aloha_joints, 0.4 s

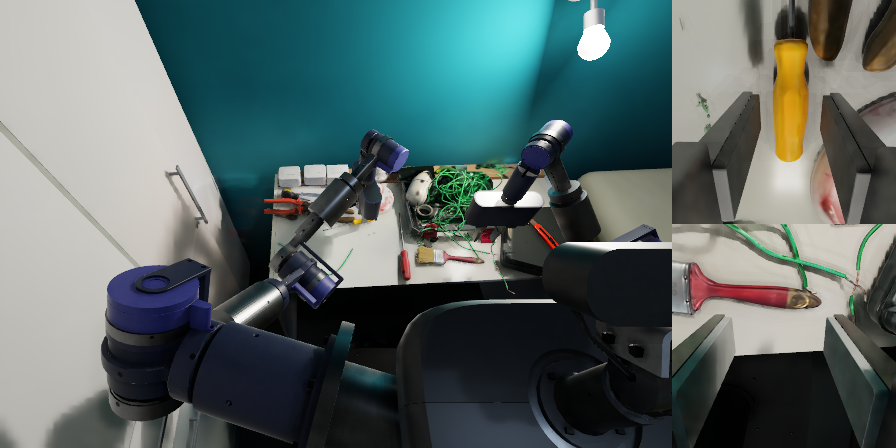R joints 141 -79 -111 -92 35 133 47, 417 -192 124, 0 0 -100, 0 -100 0, 40. L joints 37 103 -67 -57 -13 108 -148, 551 129 37, 0 0 -100, 97 25 0, 27. Camera -99 214 943, 56 0 -83, 0 -100 0
[0.652, 1.796, -1.165, -0.991, -0.229, 1.886, -2.591, 0.30, 2.455, -1.374, -1.932, -1.606, 0.610, 2.324, 0.819, 0.45]

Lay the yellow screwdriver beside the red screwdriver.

[0.667, 1.788, -1.143, -0.964, -0.240, 1.839, -2.597, 0.00, 2.455, -1.369, -1.927, -1.605, 0.615, 2.322, 0.813, 0.43]
